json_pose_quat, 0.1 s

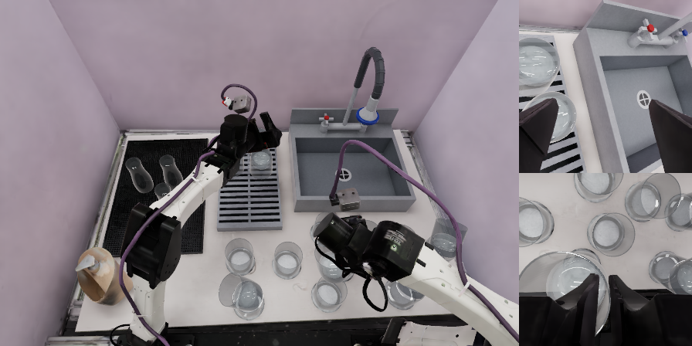R 187 -164 236, 60 -9 -79, 8 -98 18, 9. L 544 18 233, 85 -43 -29, -24 -83 50, 85. Camera -85 46 934, 57 -1 -82, 0 -100 1
{"right": {"position": [0.187, -0.164, 0.236], "rotation": [0.071, 0.944, 0.068, 0.314], "gripper": 0.009}, "left": {"position": [0.544, 0.018, 0.233], "rotation": [0.291, 0.803, 0.035, 0.518], "gripper": 0.085}}

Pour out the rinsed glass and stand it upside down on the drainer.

{"right": {"position": [0.207, -0.150, 0.252], "rotation": [-0.023, 0.931, -0.003, 0.363], "gripper": 0.000}, "left": {"position": [0.540, -0.019, 0.241], "rotation": [0.354, 0.793, 0.080, 0.489]}}
